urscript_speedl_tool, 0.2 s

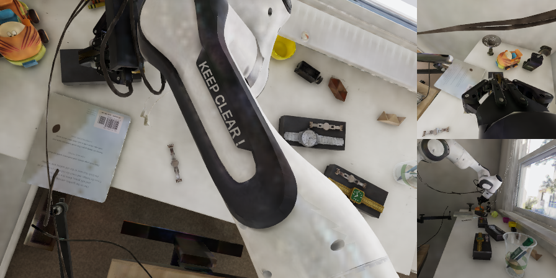R -85 590 182, -73 67 -10, -11 2 99, 13. Camera 709, 21 98 7, 98 -21 0

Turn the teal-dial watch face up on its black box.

speedl(in_tool([-0.017, 0.001, 0.098, -0.01, -0.01, 0.00]), a=5)
rq_move(254)
